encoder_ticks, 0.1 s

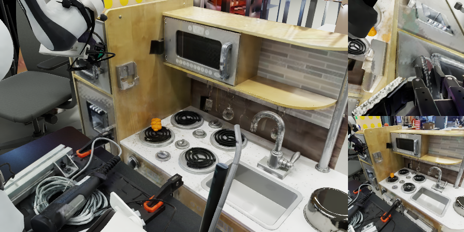R joints 65 20 -37 -137 -64 190 70, 464 360 296, 45 26 -85, -50 87 0, 23. Camera -10 -490 650, 60 62 -51, 72 -70 0
2790,2271,1631,493,1316,4212,2840,23

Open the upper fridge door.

2964,2273,1491,460,1322,4202,2929,0
